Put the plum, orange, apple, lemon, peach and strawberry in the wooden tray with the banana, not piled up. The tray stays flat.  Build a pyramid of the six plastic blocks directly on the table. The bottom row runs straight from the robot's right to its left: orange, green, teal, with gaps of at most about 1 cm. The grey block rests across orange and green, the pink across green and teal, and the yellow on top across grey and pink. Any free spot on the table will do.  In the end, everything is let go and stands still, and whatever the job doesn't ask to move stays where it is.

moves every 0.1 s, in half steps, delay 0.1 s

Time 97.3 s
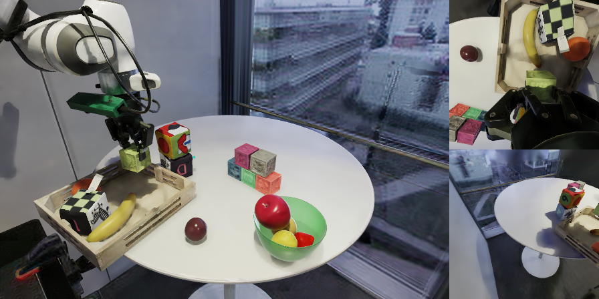C528 R444584399501600500411501546046e387454317

R681422517500520502490
R688442532500520502490
R697468553498520504490
R701490568498518504490
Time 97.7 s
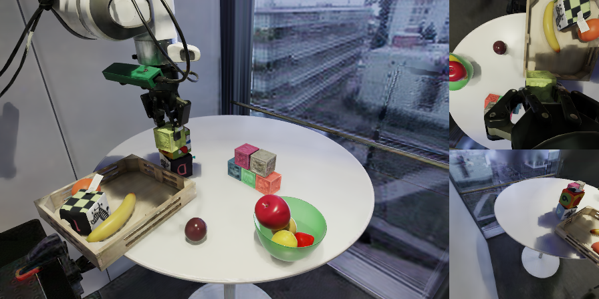C528 R466570397502600501417501556046e390454316

R701514584497518506490
R700532596499516506490
R685550598499512506490
R673560596501510506490
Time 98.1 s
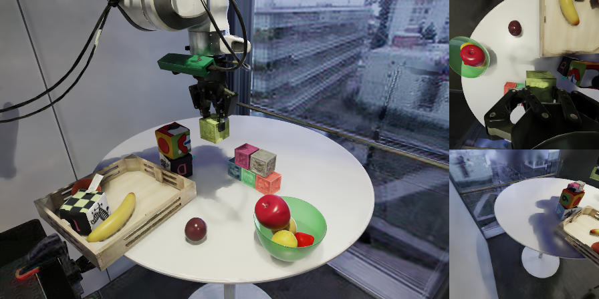C528 R493567403503600500425502566046e404460331

R644564587501506506490
R621564578501502506490
R587554563
R560544554503496504490
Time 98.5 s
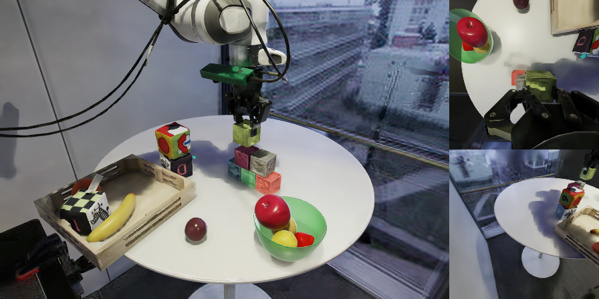C528 R516576412502600498430502572046e420475345

R535528543503494504490
R520516533503494504490
R511508528505494505490
R507506523505494505490
